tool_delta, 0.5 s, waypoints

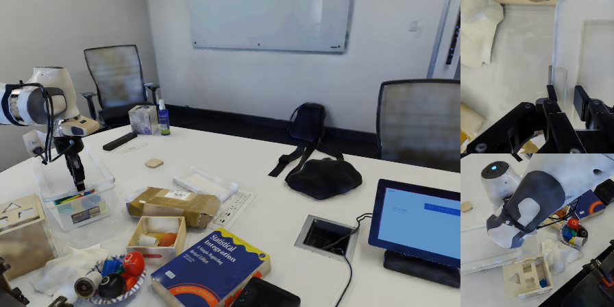R -469 476 787, -2 100 -4, -59 2 81, 26. Camera 631, -1 44 90, 100 3 0

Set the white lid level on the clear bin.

R500502502500500500474
